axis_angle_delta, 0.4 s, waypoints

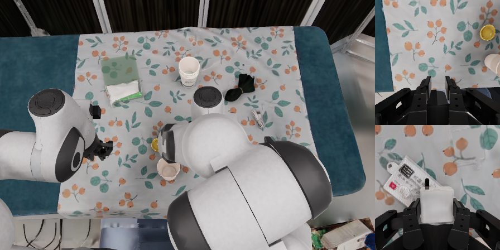R 388 -134 53, -2 -7 -100, -100 8 2, 47. L 306 192 189, -1 -5 -100, 3 -100 5, 24. Camera 30 -48 1080, 38 -2 -92, -1 -100 2

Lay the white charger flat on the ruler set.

right position: 1.4 0.3 -1.7; rotation: 0.67 -0.61 0.43 1.9; gripper: 0.6
left position: 0.1 0.0 -0.1; rotation: -0.18 0.58 0.79 0.5; gripper: 2.3
